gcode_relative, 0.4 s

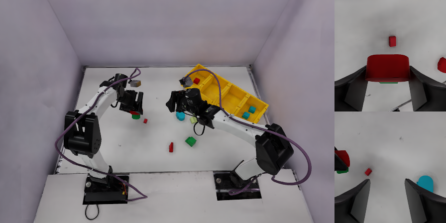R 344 -11 178, 73 53 -44, 41 -85 -33, 54. L 341 179 104, 24 -39 -89, -31 -90 31, 63. Camera -159 38 931, 51 -2 -86, -2 -100 1

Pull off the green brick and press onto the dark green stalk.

T1 G91 G1 X0.3 Y0.8 Z-0.4 A-0.1 B0.0 C0.1 S53.7
T2 G91 G1 X6.6 Y-19.1 Z2.6 A-12.2 B5.1 C8.6 S21.7
